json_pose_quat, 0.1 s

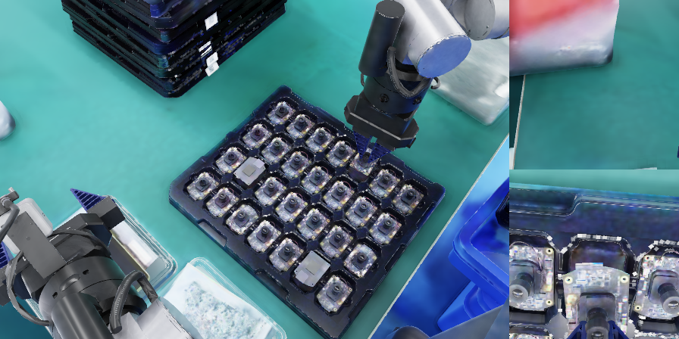R 284 -229 60, 0 -1 -100, -100 -9 0, 14. L 538 233 193, 95 -12 -28, -13 -99 -1, 103. Camera 170 218 701, 34 -39 -86, -76 -66 0
{"right": {"position": [0.284, -0.229, 0.060], "rotation": [0.006, 0.739, -0.674, 0.004], "gripper": 0.014}, "left": {"position": [0.538, 0.233, 0.193], "rotation": [0.034, 0.797, -0.054, 0.600], "gripper": 0.103}}

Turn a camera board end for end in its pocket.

{"right": {"position": [0.284, -0.230, 0.062], "rotation": [0.008, 0.832, -0.555, 0.001], "gripper": 0.000}}
